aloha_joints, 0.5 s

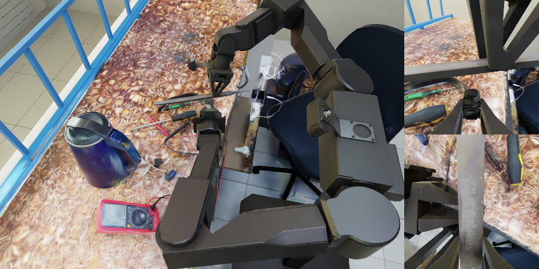R joints -108 58 93 -120 -123 -41 70, 368 -193 170, 9 36 -93, 35 -89 -31, 24. L joints 85 -17 -104 106 85 12 4, 382 -168 115, 19 -97 -17, -98 -19 2, 18. Camera 269 452 833, 13 -57 -81, -98 -21 -1
[1.483, -0.292, -1.819, 1.858, 1.478, 0.213, 0.073, 0.18, -1.884, 1.008, 1.621, -2.096, -2.155, -0.718, 1.215, 0.24]

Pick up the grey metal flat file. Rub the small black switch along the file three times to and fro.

[1.501, -0.293, -1.795, 1.855, 1.481, 0.215, 0.065, 0.00, -1.872, 0.995, 1.619, -2.096, -2.155, -0.720, 1.215, 0.00]
